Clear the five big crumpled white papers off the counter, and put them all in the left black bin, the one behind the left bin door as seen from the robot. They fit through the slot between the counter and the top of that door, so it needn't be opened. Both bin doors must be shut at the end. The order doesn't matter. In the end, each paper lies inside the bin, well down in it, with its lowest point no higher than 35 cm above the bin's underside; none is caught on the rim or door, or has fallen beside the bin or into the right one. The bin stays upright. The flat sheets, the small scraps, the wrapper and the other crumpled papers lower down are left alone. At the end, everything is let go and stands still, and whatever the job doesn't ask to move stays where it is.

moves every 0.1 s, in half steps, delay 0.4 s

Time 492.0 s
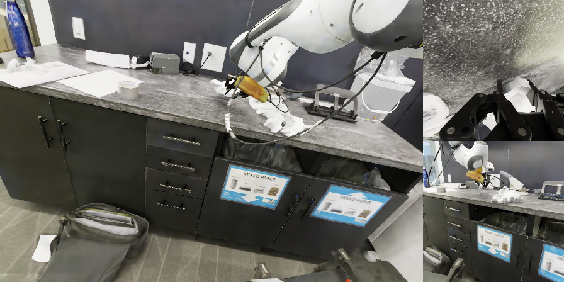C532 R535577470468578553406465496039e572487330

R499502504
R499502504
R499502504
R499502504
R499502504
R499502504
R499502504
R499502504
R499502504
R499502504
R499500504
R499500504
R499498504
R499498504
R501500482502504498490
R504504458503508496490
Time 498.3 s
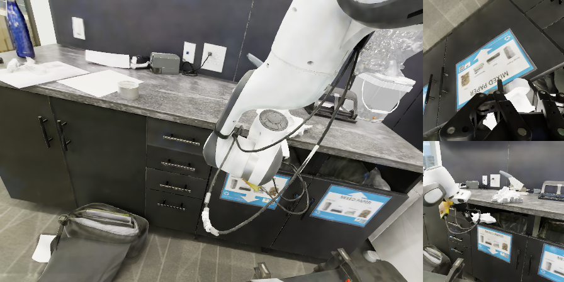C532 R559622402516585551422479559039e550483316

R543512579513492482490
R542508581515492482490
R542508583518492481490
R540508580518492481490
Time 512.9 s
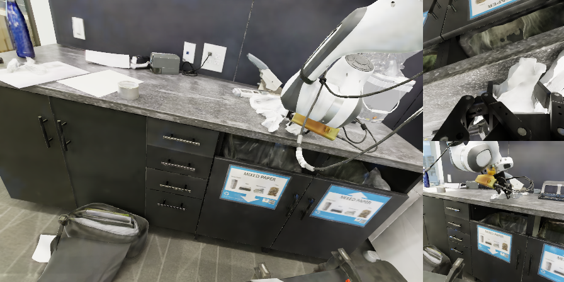C532 R601583424513582556409487540065e579460308

R487496402507512497490
R485496402507514497490
R485496402507514497490
R487498404505512497490
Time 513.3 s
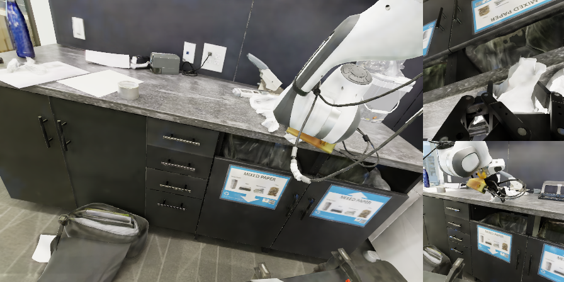C532 R597585412518579558412487545065e575459305

R489498404505512497490
R491504405503512496490
R490506407503512494490
R489520417499510496490
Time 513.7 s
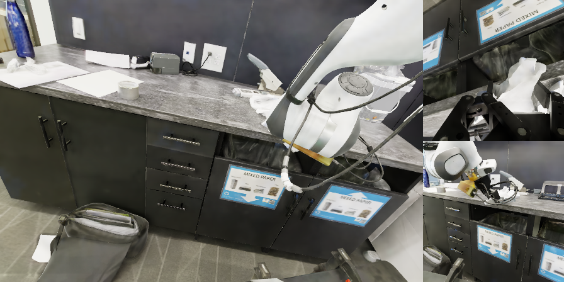C532 R595587402521578558414487549065e573458302

R487532425495508495490
R492546442493506495490
R496556453491504492490
R500568465487504492490e445540525
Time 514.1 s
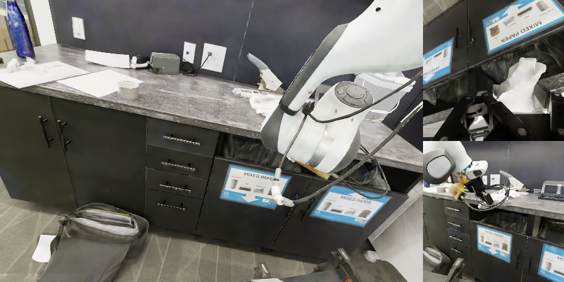C532 R592590391525578557417487554065e569457299

R500574476487502492490e442546530
R498576489487500492490
R497576504490500490490
R500574520492498488490
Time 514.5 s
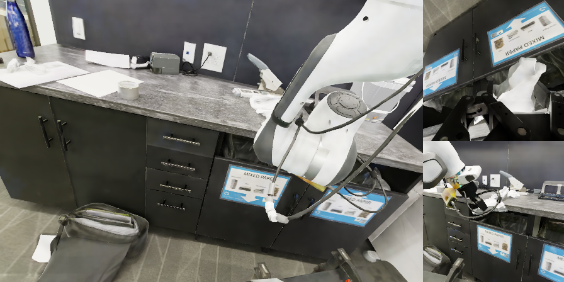C532 R589598382526581552418491556065e565460300

R502572533494496489490
R501564549498492487490
R504558560500492488490
R506552568502490488490
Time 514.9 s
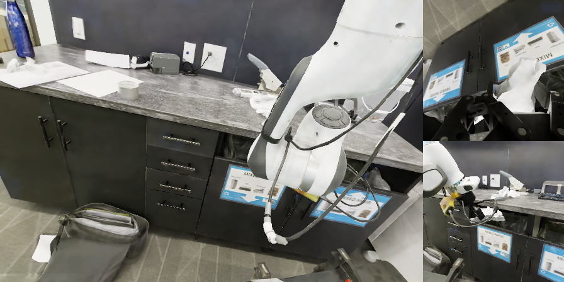C532 R588607380527584546418496556065e559465304

R507548572504490489490
R509544577504490487490
R509540577506490487490
R506536578506488487490
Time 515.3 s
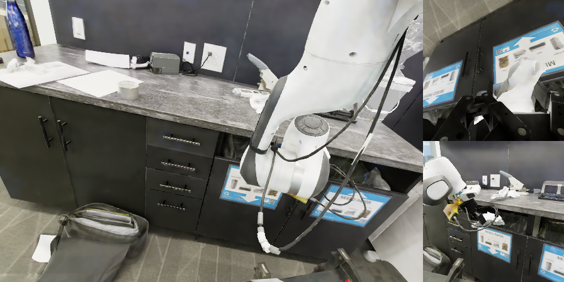C532 R587617387529584545415501553065e553475311

R506532580508486487490
R509524583511486486490
R511518585513486486490
R511510587515486484490
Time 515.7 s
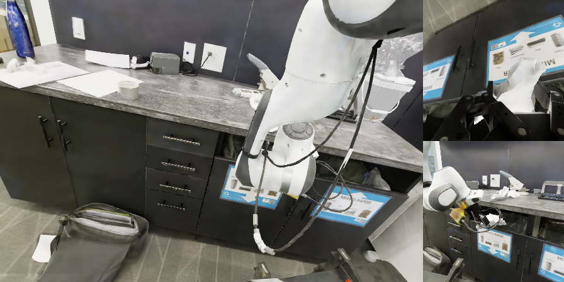C532 R586621396530582548413503550065e550482316

R509506587515486484490
R508502589517486485490
R506500589519484485490
R509500587519484485490
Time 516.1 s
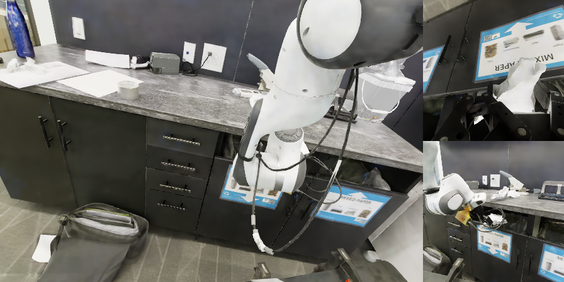C532 R586625409531579553411504545065e549491320

R510500581519484485490
R511500565517488487490
R509500554516488489490
R506500546514488488490
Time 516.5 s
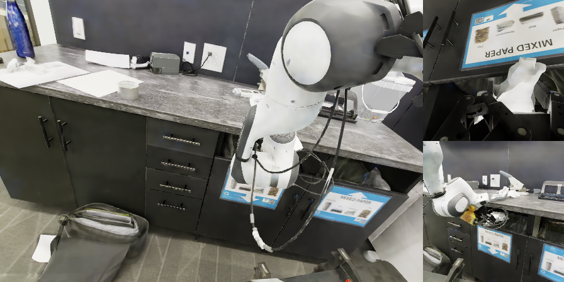C532 R586625419531575559409505541065e548497323

R505498541514490490490e494544509
R506498536512490490490e493540507
R505498527512494492490
R502496523511494494490
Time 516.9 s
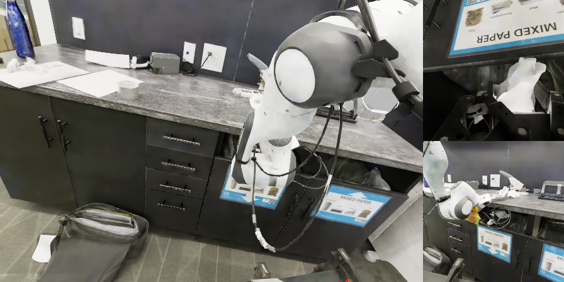C532 R586625428530570565407506537065e549503326

R498496520511494494490
R496496522511494494490
R500496522511494494490
R501496518511494496490
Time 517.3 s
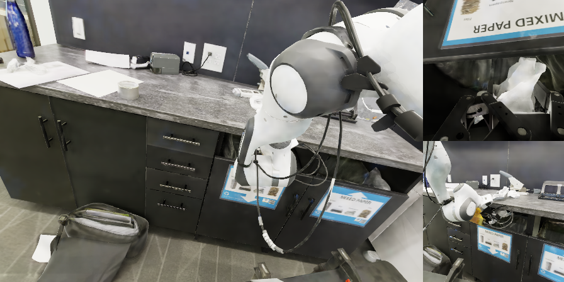C532 R587626433530567568406507534065e549507327

R502498513509496496490
R503498507507498497490e490520498
R505498505507498497523e491518496
R504496503507498497523
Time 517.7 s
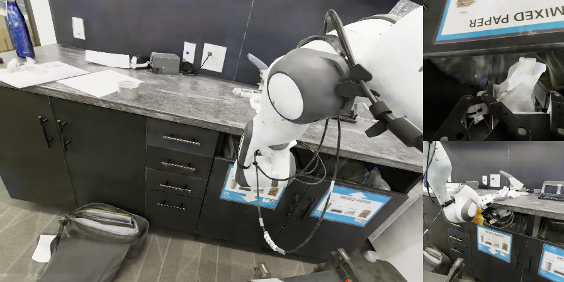C532 R586625435529565571406507532065e549509328

R502496500505498497523
R498498498505498497517
R496498497503498496509
hold
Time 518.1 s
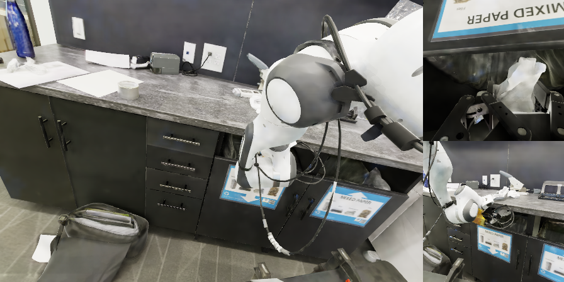C532 R587625437529563572405507532071e549511328

hold
R502498498
R504498499
R504498499
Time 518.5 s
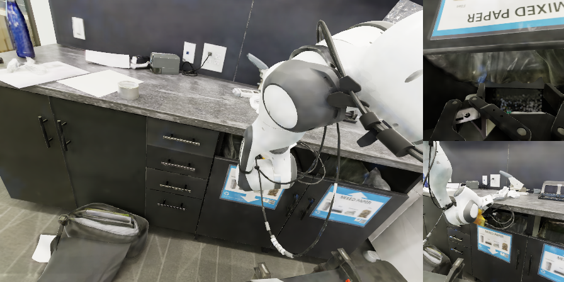C532 R587625437529562573405508531088e548512328

hold
hold
hold
hold
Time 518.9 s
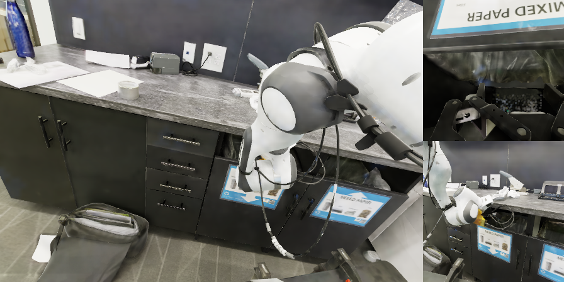C532 R587625437529561574405508530088e547513327

hold
hold
hold
R495486471487500504488
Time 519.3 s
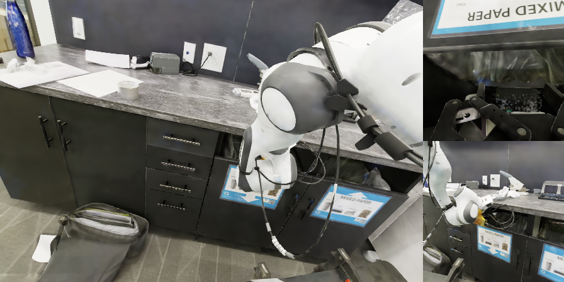C532 R587625437529561574405508530088e547513327

R490472445477496506488
R485468438472496507490
R476450420463490514500
R470436407454488518500
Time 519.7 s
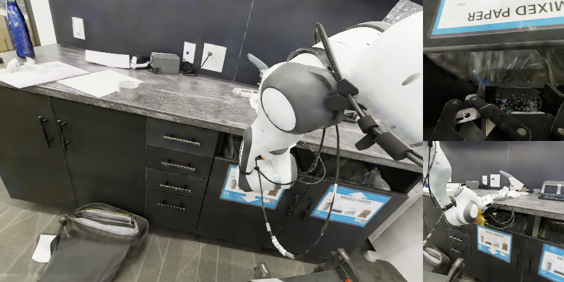C532 R587625437529561574405508531087e547512327

R471418403453484524500
R472398406454482530500
R476384420463480534500
R481376434472480534500
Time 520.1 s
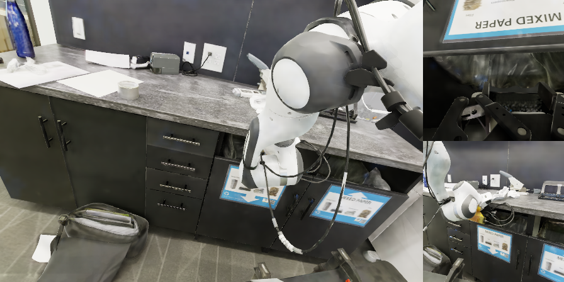C532 R586622429526571566404509528076e552498325

R488378455483484529500
R494384468491486527500
R496398487500490522500
R502410502505492519500
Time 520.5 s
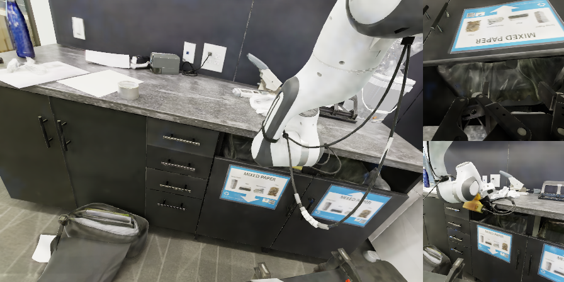C532 R583612420513584553403500523076e566478321

R509424516505492515500
R513434527505494515500
R518438538508494514500
R522440547508494514500
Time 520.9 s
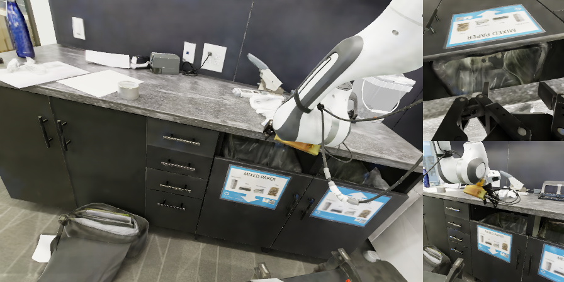C532 R582596419498586551403486519076e586463314

R523442555507494516500
R524444561507492516500
R526446568507492518500
R527448574506490521500
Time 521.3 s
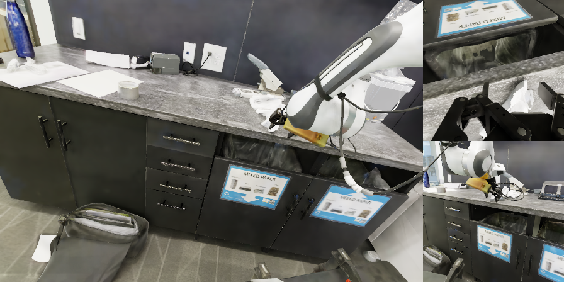C532 R583587422490583555404476518076e599460310

R525452574506490523500
R526454572506490523500
R523460563505490519500
R518464556505490517500
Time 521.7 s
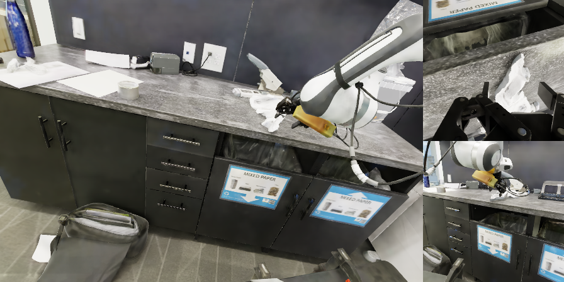C532 R586578428482580558407468515076e611461307

R511476543504492511500
R507484530503494507500
R504490521502494502500
R503492515
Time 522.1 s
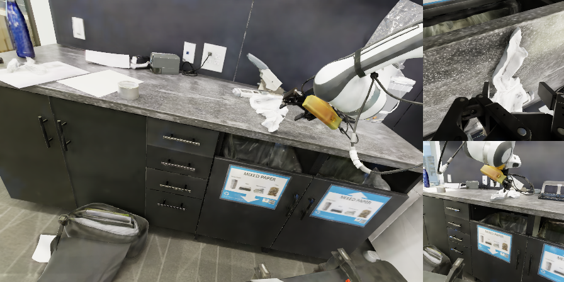C532 R590572436472577558410458512076e624465306

R506492513
R508492512
R510494512
R507496507
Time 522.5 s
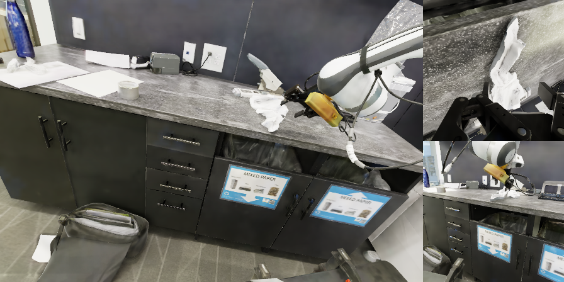C532 R590571438468575558412454510076e628468307

R503500505
hold
hold
hold
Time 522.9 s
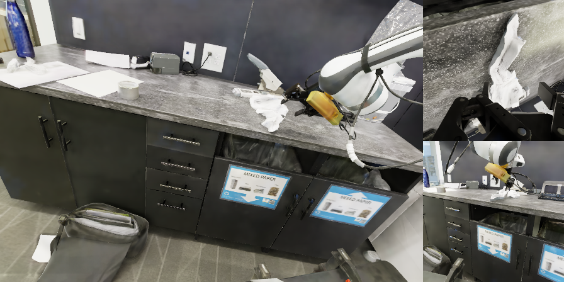C532 R591570440468575558411455509076e629468307

hold
hold
hold
R495520507500502500500
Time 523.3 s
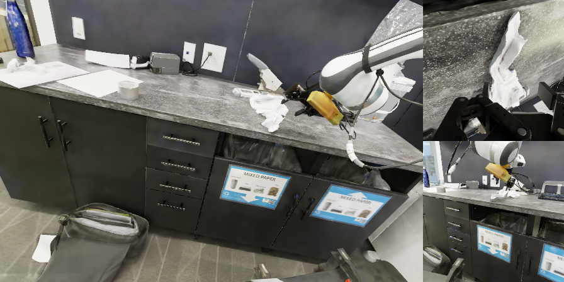C532 R591570440467575558411455508076e630469308

R489540514
R484556521500504500500
R482566531
R481564535504506501500
R485558538504506501500
R490548535504506501500
R494538531
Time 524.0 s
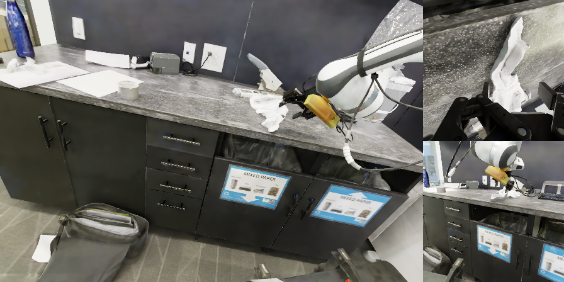C532 R589576441467575557411455509076e629472311

R497526526
R500518522
R501512516
R501508514
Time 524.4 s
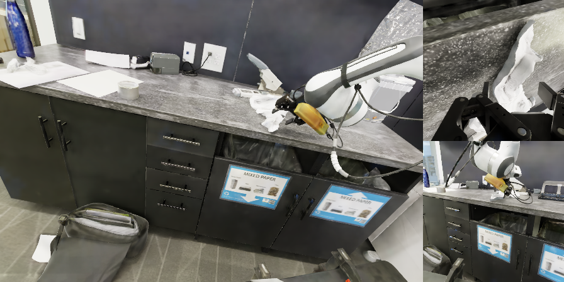C532 R586584444467575557411455509076e628477316

R502504511
R502504511
R503502509502502498460
R503504509502502498460
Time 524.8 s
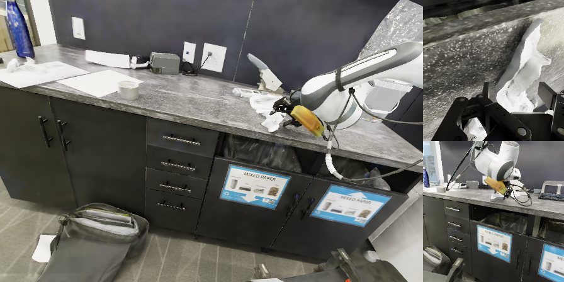C532 R586586446467575557412454509076e627479319

R501504508502502498460
R501502506502502500460
R500502502500502500460
R500500500500502502460
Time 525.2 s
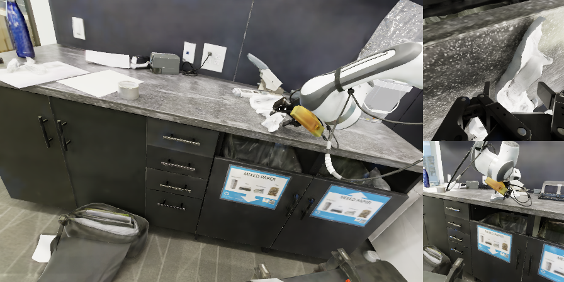C532 R586586446467575558412454509069e627479319

R502498500500502500463
R502498498500502500470
R500498498500500500470
R500500498500500500470
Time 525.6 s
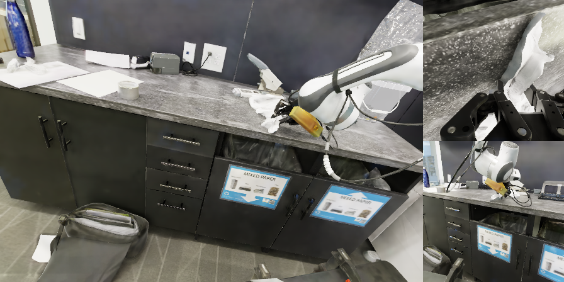C532 R586587447468574559411455509030e627480320

hold
hold
hold
hold
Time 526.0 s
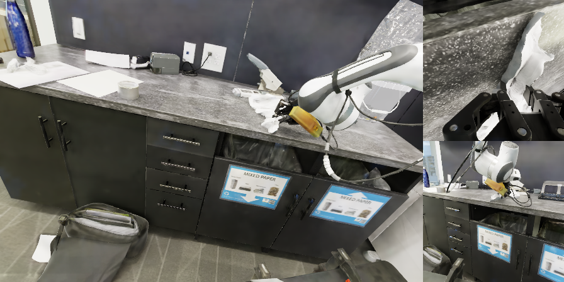C532 R586586447468574559412454510030e626480320

R499484494
R500468490
R499440482
R499414471
R500426467
R502454464494498499490
R502482464492500499490
R500496467492500499490
R499500471492500499490
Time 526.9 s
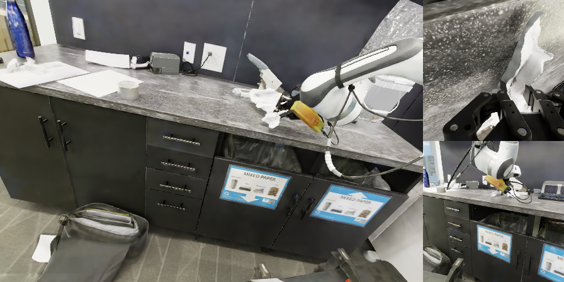C532 R586579449468572561412454509029e626477318

R500498476494500499490
R502496480
R502494486
R501496492
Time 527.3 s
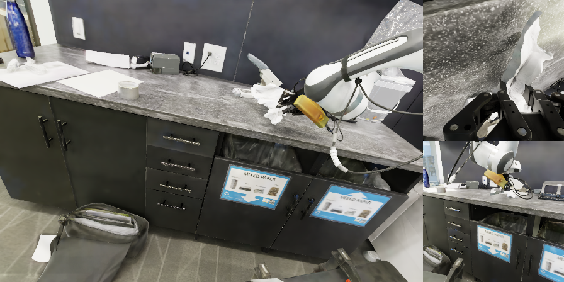C532 R586576447468573561412454509029e626474315

R498498498
R498500502
hold
R499502504
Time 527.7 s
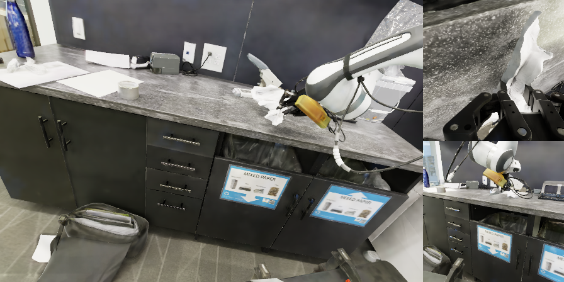C532 R586575444469574559411455510029e625472313

R499502504
R499502504
R499500504
R499500504
R499500504
R499500504
R499500504
R499500504
R499500504500498500476
R499500504500498502476
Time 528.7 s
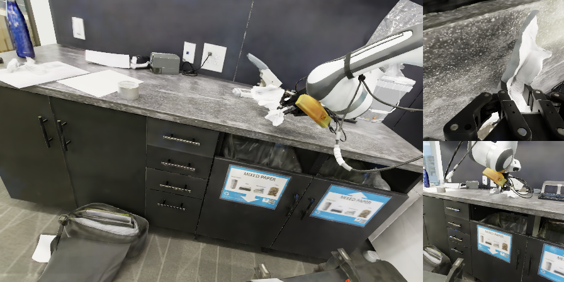C532 R586575444469575559411455511028e625471313

R499502504500500502476
R501502504
R501502504
R499502504
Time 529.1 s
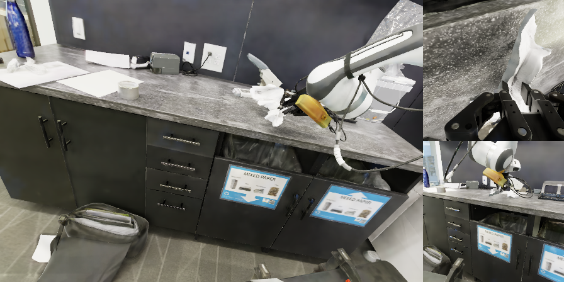C532 R586575444469575559411455510024e625471313

hold
hold
hold
hold
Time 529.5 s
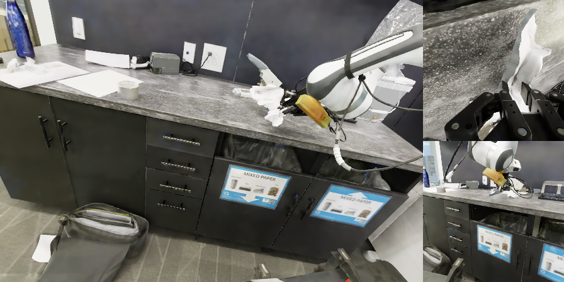C532 R586575444469574559412454510024e626472313

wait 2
R496502477505494497490
R492506454507488493490
R490510431512482492490
R491512417514482490490
R492514409516480491490
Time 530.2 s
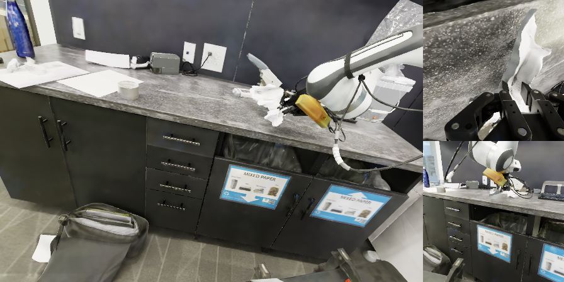C532 R586575444468574559412454510024e627472313

R490514409516480491490
R488512408516480491490
R486512408516480491490
R484512410518480491490
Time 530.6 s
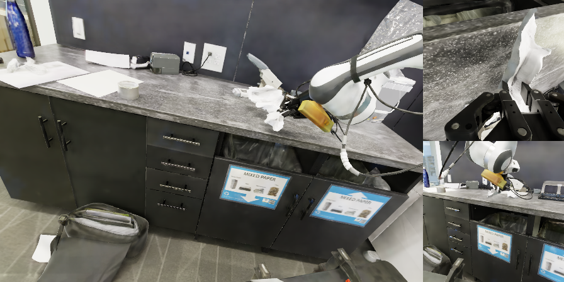C532 R584576437465573559410457501024e630471310

R484514410518482493490
R484516410518482493490
R484518410516482493490
R483520412515480495490
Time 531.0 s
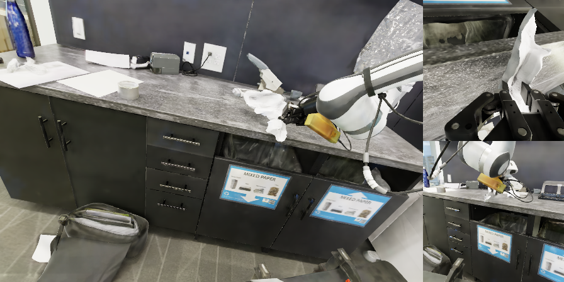C532 R583579425462571560408462488024e636471304

R483522414515480495490
R483524416515480497490
R483526416515482497490
R485528416513482496490
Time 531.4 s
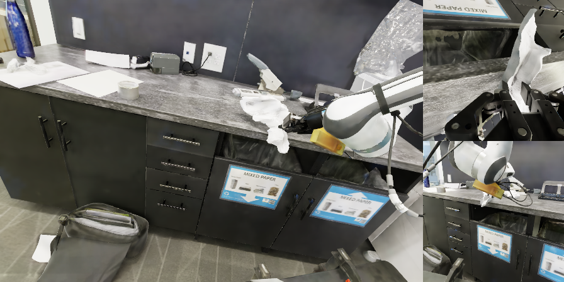C532 R582582415460569561409466478024e639472301

R487530416513482496490
R488532419511482496490
R490534421511482496490
R492542430507486495490
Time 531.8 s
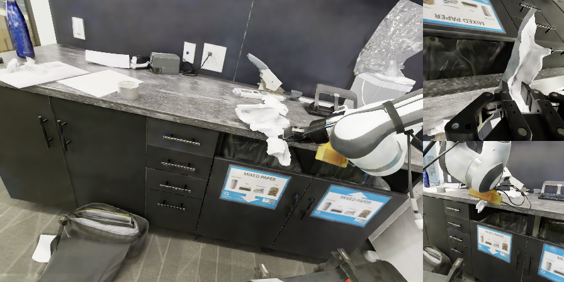C532 R580586404456567560410470467024e644474299

R495548438501490496490
R498556453495494495490
R498562465493498495490
R500566478489502496490
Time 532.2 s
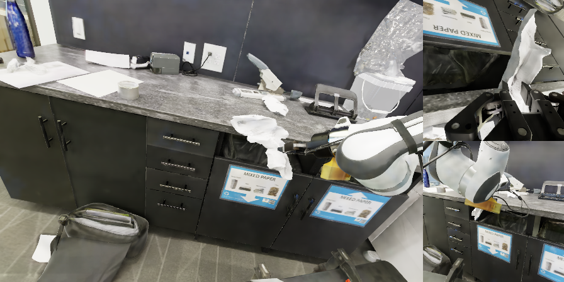C532 R579593394452566558413474458024e647477298

R504570489487504496490
R509570504486508498490
R512572512486510498490
R511574518484512499490
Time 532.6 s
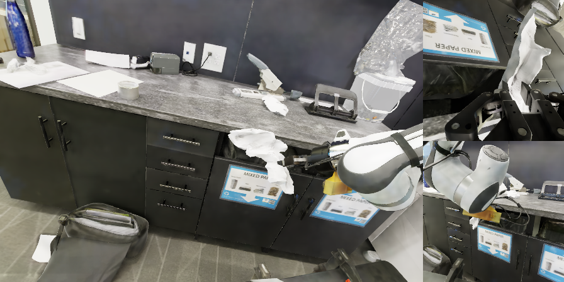C532 R580603386452571552414474457024e648480300

R508576524484514501490
R506572532483516505490
R505570540482518507490
R507558552486522510490
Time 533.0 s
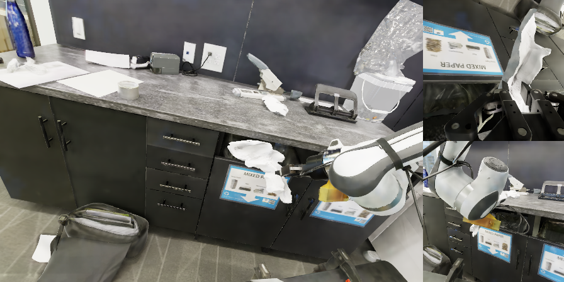C532 R582613387456575549412472463024e647484306

R509546563488524512490
R507530572492526511490
R509516577494528511490
R508506579497526508490
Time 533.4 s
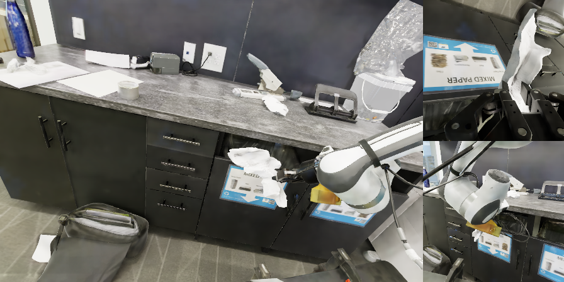C532 R584622391457578546410468470024e646489311

R506500580497526504490
R506498580498524502490
R506498580500524500490
R510500579502524500490
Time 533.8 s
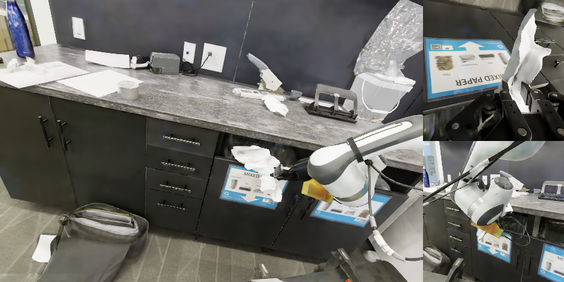C532 R586626401459578548409462482024e645495316

R512504571502522498490
R512504557504518499490
R512504549504518499490
R511504543506516499490
